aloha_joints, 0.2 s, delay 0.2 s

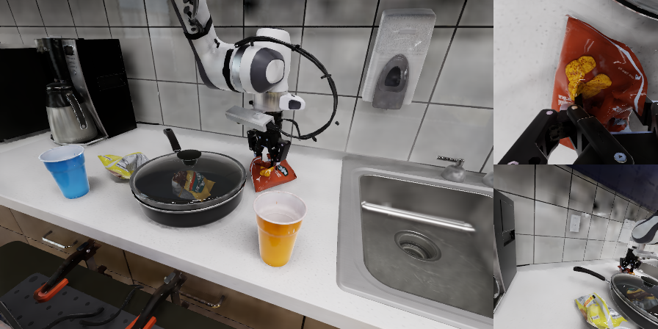R joints -14 35 -1 -110 0 144 9, 605 -162 43, -1 0 -100, 44 90 -1, 53. Camera 3 -312 370, 84 29 -46, 34 -94 1
[-0.238, 0.606, -0.024, -1.915, 0.007, 2.515, 0.159, 0.60]

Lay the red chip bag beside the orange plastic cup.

[-0.244, 0.612, -0.019, -1.916, 0.014, 2.533, 0.143, 0.47]
